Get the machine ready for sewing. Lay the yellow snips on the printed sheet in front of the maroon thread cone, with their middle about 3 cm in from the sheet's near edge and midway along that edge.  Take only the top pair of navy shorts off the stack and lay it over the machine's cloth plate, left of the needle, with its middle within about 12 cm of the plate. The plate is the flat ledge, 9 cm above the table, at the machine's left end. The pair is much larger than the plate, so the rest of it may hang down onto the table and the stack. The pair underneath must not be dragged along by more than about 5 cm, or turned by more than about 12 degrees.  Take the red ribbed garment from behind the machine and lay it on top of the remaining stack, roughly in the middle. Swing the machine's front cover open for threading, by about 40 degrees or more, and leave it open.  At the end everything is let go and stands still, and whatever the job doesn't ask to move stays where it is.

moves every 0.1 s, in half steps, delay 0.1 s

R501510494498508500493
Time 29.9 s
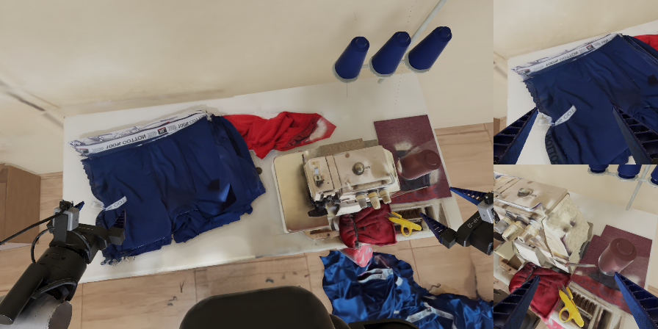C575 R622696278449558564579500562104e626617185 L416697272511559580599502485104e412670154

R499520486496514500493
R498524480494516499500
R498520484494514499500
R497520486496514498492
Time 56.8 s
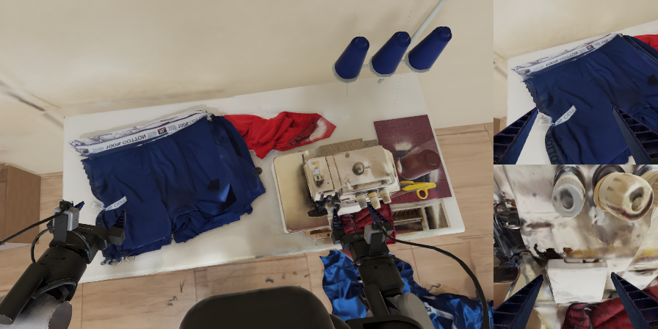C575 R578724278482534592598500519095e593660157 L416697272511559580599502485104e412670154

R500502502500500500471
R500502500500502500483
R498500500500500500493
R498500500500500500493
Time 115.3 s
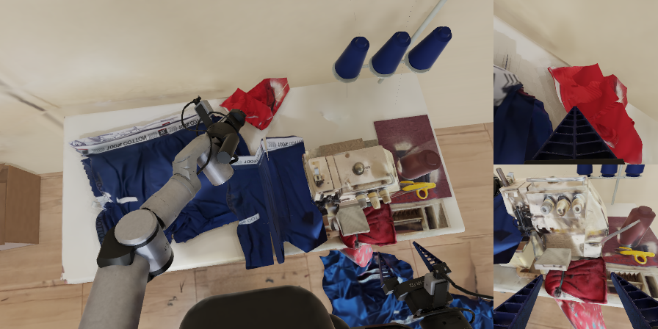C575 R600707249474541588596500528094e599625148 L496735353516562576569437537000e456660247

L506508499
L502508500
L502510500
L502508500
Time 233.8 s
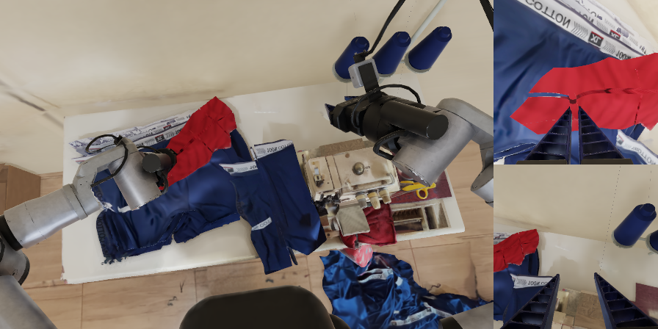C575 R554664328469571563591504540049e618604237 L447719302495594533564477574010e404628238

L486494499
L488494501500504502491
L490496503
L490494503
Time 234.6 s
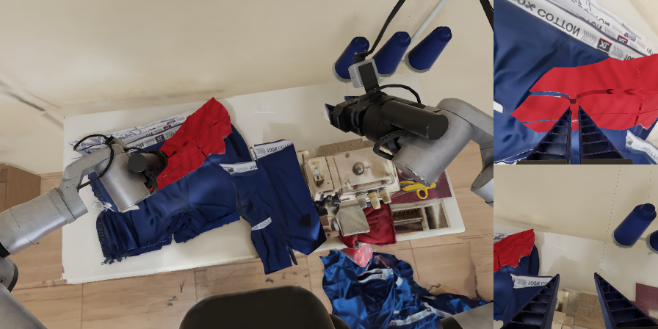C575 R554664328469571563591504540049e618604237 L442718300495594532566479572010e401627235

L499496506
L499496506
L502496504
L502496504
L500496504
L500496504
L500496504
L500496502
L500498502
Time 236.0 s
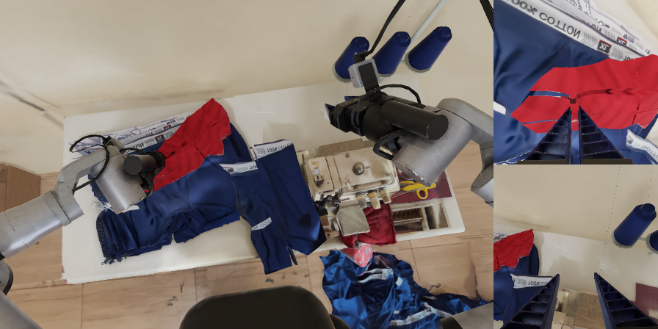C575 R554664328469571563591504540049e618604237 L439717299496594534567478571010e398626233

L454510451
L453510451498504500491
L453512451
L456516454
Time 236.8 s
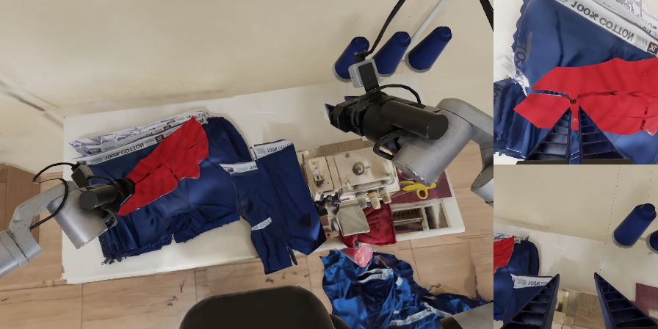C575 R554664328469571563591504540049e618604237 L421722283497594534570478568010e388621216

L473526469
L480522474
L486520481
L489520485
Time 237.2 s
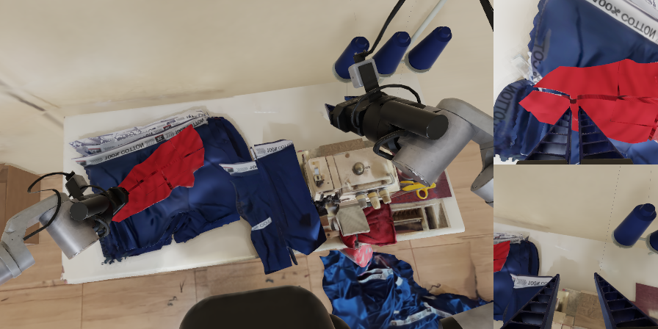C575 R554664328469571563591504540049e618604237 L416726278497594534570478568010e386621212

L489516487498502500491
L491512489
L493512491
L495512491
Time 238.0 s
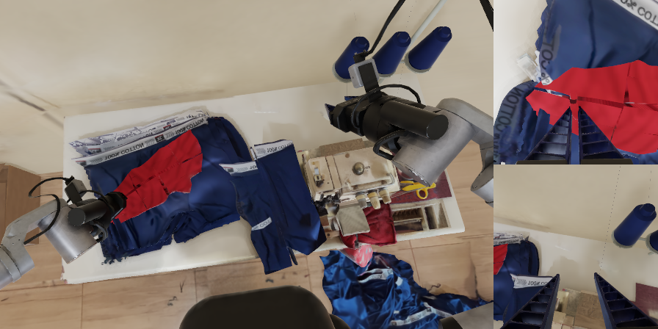C575 R554664328469571563591504540049e618604237 L414730276497594533571478567010e386622211

L498506496
L500504496
L500504496
L501504494
L501504494
L500504496
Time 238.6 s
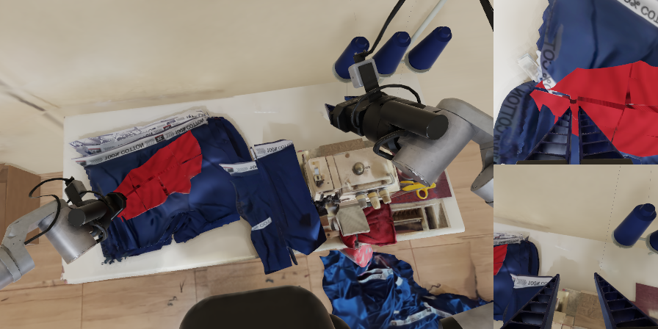C575 R554664328469571563591504540049e618604237 L413731276497594533571479567010e386623211

hold
hold
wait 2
L500500500500500500519
L500500500500500500519
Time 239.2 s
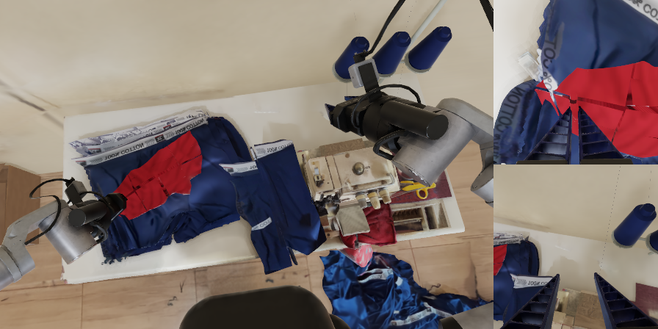C575 R554664328469571563591504540049e618604237 L413731275497594533571479567012e386623211

L500500500500500500514
hold
hold
hold
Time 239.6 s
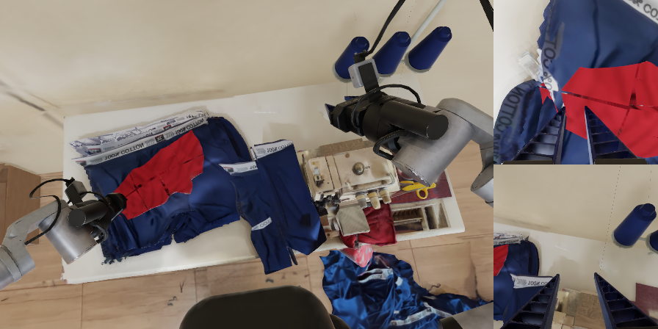C575 R554664328469571563591504540049e618604237 L413732275497594533571479567028e386623211

hold
L498476496
L499452490
L497432492
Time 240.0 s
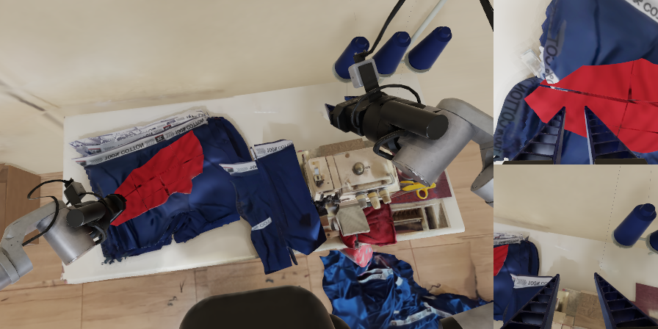C575 R554664328469571563591504540049e618604237 L413729274497595532570479568028e385621209

L497428490
L493412489502500500513
L493400487502500500513
L493392489504502502516
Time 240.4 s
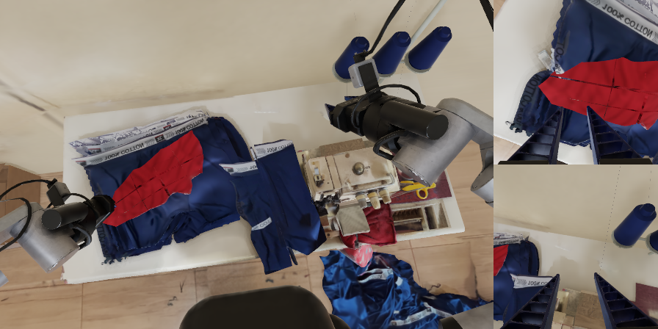C575 R554664328469571563591504540049e618604237 L412713270497595532570479568037e384611201

L493392487502502502510
L496434496502502500505
L498478504
hold
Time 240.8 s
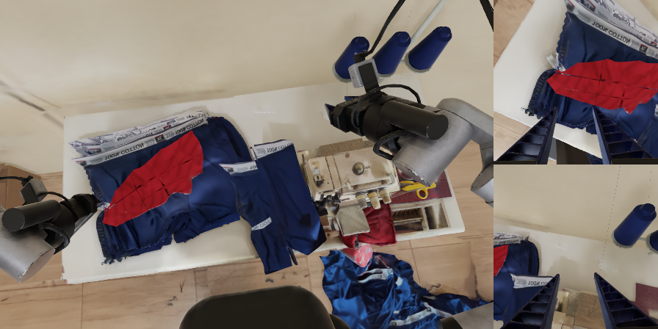C575 R554664328469571563591504540049e618604237 L411697269497594533571479568050e385604193

hold
hold
hold
hold
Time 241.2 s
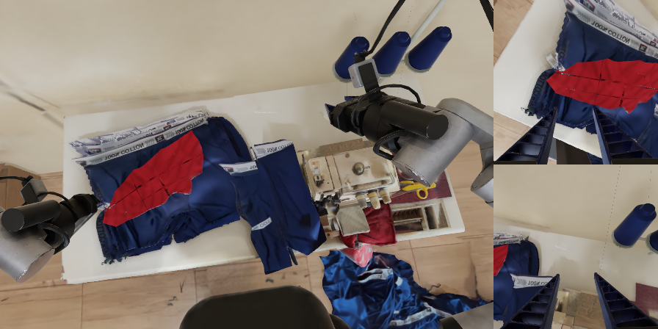C575 R554664328469571563591504540049e618604237 L411697268497594533571479567050e385604193

hold
hold
hold
hold
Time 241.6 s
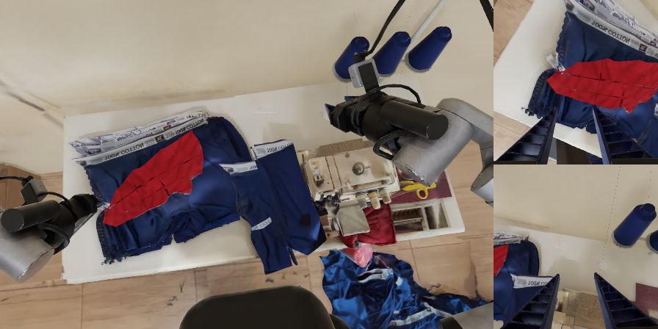C575 R554664328469571563591504540049e618604237 L411697268497594533571479567050e385604193

hold
hold
hold
hold
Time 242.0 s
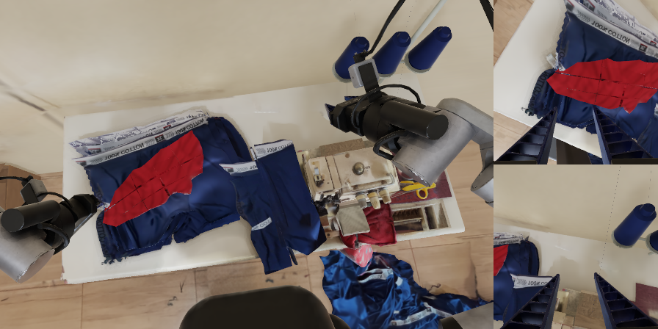C575 R554664328469571564591504540049e618604237 L411697268497594533571479567050e385604193

done
